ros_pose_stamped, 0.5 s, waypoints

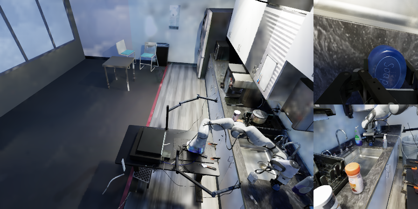R 634 -403 26, 1 0 -100, 100 9 1, 56. Camera -367 -1227 1500, -9 79 -61, 99 12 0
pose: {position: {x: 0.6337, y: -0.4033, z: 0.0262}, orientation: {x: 0.673, y: 0.740, z: 0.004, w: 0.004}}
gripper: {position: 0.0555}

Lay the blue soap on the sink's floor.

pose: {position: {x: 0.6268, y: -0.4010, z: 0.0611}, orientation: {x: 0.675, y: 0.738, z: 0.001, w: -0.003}}
gripper: {position: 0.0153}
